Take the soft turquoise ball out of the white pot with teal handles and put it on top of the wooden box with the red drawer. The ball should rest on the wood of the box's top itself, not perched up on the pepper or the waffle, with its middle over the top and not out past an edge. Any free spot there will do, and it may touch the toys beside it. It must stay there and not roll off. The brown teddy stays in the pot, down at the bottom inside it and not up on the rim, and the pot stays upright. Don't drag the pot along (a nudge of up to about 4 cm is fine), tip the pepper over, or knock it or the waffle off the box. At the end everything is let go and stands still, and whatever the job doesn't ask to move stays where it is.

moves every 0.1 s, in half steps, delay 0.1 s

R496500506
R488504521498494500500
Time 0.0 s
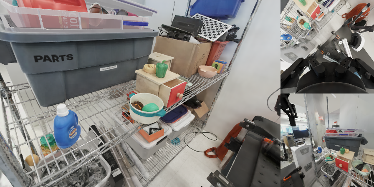C530 R573493312501600499600499500085

R471510542496486498500
R455520564494478496500
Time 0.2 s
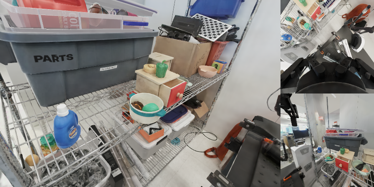C530 R571494315501600498600499503085

R438532581492474497500
R423548596490468497500
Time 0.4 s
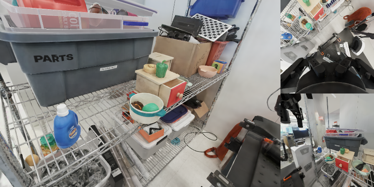C530 R568495320502600496600498509085

R408568603490464495500
R394590606490460495500
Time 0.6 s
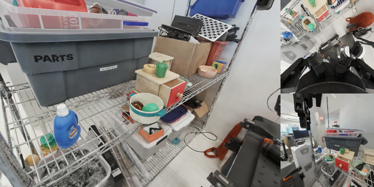C530 R558501332504600493598497522085

R384612603488460495500
R377632596486458495500
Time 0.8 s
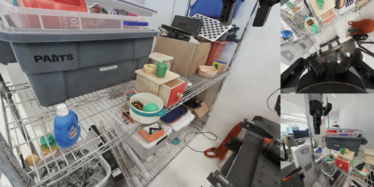C530 R548511342507599490594497534085

R374650582486458495500
R379664566488460495500
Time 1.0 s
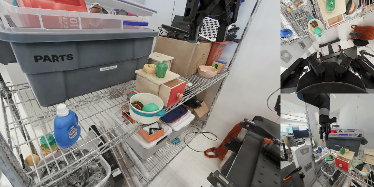C530 R539520349509599488590497544085

R385670549488462495500
R398670534490466495500
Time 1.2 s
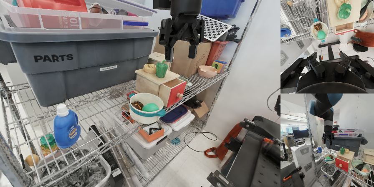C530 R525539356513598485582498557085

R411658519490468497500
R430636507492474497500
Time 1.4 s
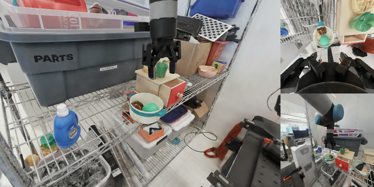C530 R517554359516597484576499565085

R448606500492480497500
R470568498496488496500
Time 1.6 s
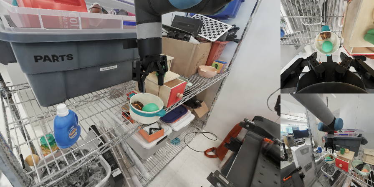C530 R512562359517597483572499570085

R488532497
R498510496
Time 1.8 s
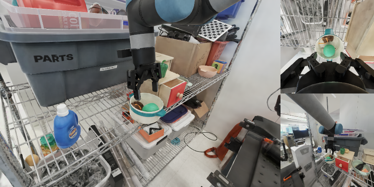C530 R510567359519597482570500572085

R500504496
R500506496
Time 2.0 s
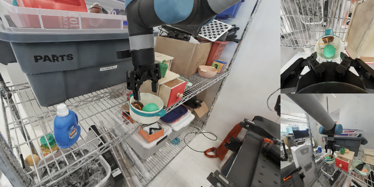C530 R510568359519597482569499572085

R500504496
R500504498
R502502498
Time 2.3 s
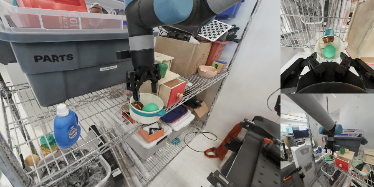C530 R510568359519597482569499572085

hold
hold
hold
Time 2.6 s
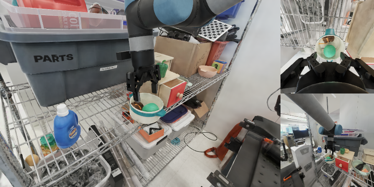C530 R510568358519596482569500572085

hold
R504506500500500502478
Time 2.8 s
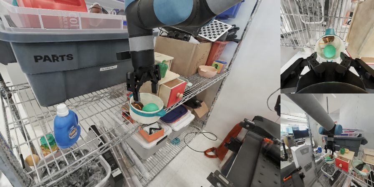C530 R510568358519596482569500572085

R506512500500500502478
R508516499498498502480
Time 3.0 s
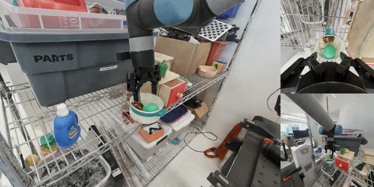C530 R510569358519597482569500572076

R510516499
R512520497
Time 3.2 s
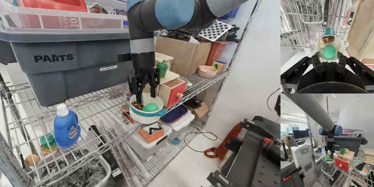C530 R511570358519597482569500573063

R512520497
R506514500
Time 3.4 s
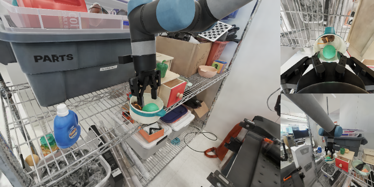C530 R512572358518597482568501573063

R506514500
R506516498
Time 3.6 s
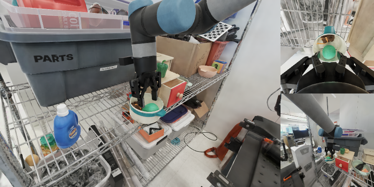C530 R512573358518597482568501573063

R506516498
R506516500
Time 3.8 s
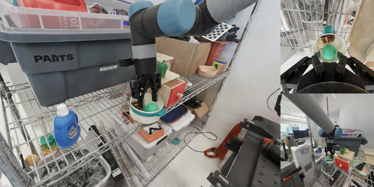C530 R512574357518597482568501573063

R506514500
R506516498
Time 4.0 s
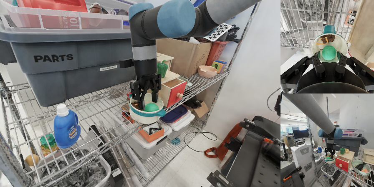C530 R512575357518597482568501573063

R504512498
R504512500
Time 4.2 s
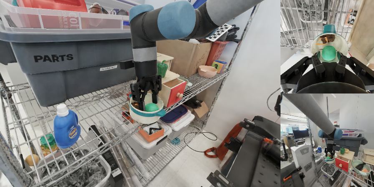C530 R513576357518597482568501573063

R504512500
R504512498
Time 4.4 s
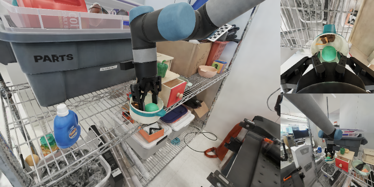C530 R513577357518597482568501573063

R504512498
R504510498
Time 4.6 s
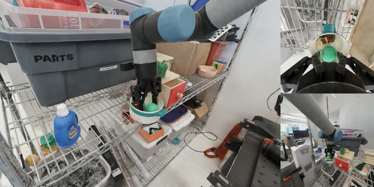C530 R513578357518597482568501573063

R504510500
R504508500
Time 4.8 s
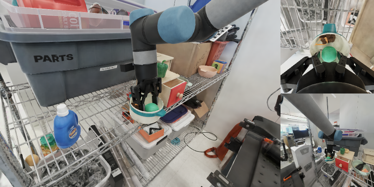C530 R513578357518597482568501573063

R504508500
R504508498
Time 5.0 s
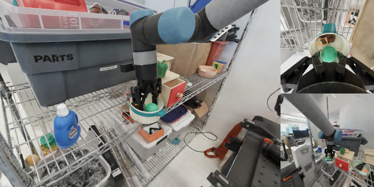C530 R513579357518597482568501573063

R504510500
R504510500
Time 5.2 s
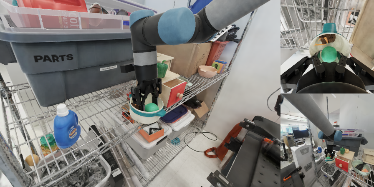C530 R513579357518597482568501573063

R504510500
R504508498
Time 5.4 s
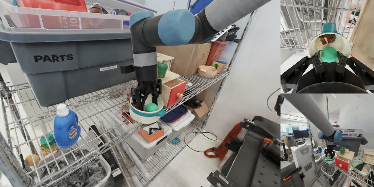C530 R513580357518597482568501573063

R504508500
R504508500
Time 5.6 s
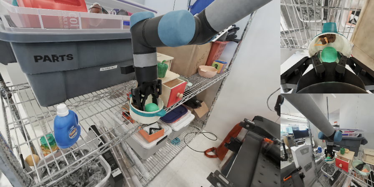C530 R513580357518597482568501573063

R502508500
R502506500500500500460
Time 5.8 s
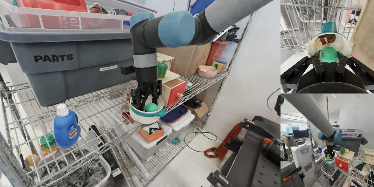C530 R513580356518597482568501573063

R502504500500500500460
R502502500500500500460
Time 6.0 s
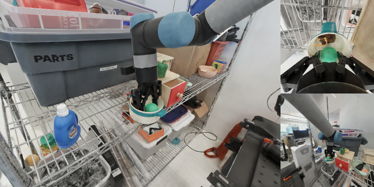C530 R514581356518597482568501573055

R502502500500500498460
R502502500500500498460
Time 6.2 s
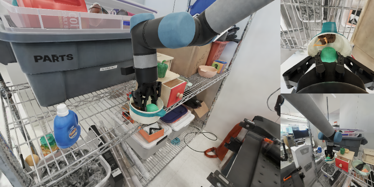C530 R514581356518597482568501573049

R502502500500500500460
hold
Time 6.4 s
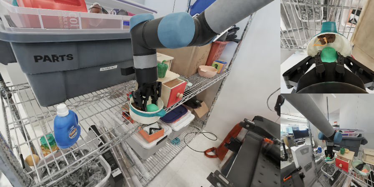C530 R514581356519597482568500573049

hold
hold
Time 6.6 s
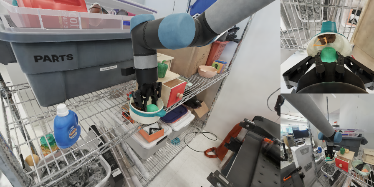C530 R514581356518597482568501573049

hold
R496472502
R494444504500498498490
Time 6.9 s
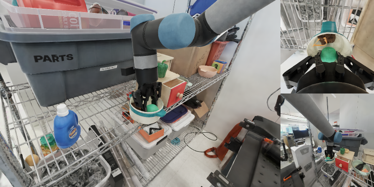C530 R514581356519597482568501573049

R493410515500504498490
R496394522502510498490
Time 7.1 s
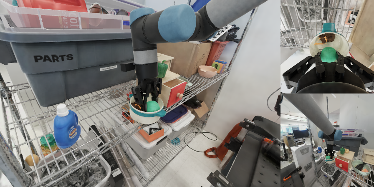C530 R513576357519596481568501573049

R507392542502524500490
R520398557502532502490
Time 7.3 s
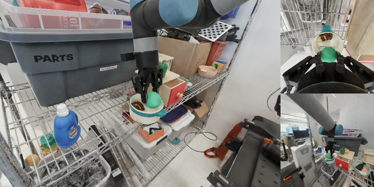C530 R513564360519596481572500569049

R532408572500540502490
R536412577502540500490
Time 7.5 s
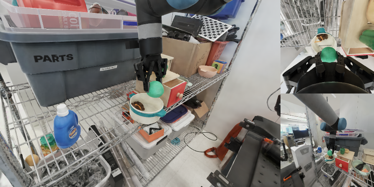C530 R516558364517596479578500562049

R538416579502540500490
R538416577502538500490
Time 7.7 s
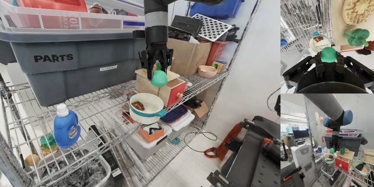C530 R519551371514596477586500552049

R538416577502538502490
R538414579502540500490
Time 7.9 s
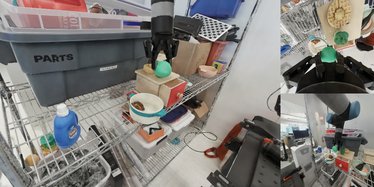C530 R522544378511596475591500541049

R533426570502534500490
R529438558500530500490
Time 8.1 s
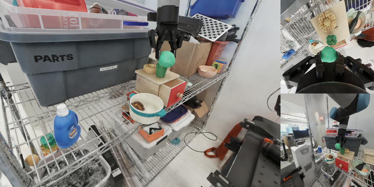C530 R527535387508596475596499527049

R516466531500516500490
R507486513500508500490
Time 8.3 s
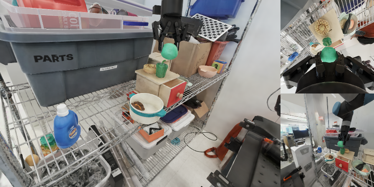C530 R528532390506596474598500522049

hold
hold
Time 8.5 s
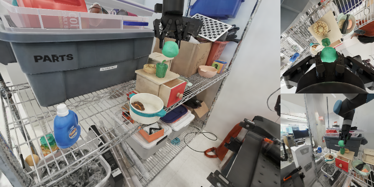C530 R529531391506596474598500520049

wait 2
R503504512500510500490
R508508521500522500490
R510510529500530500490
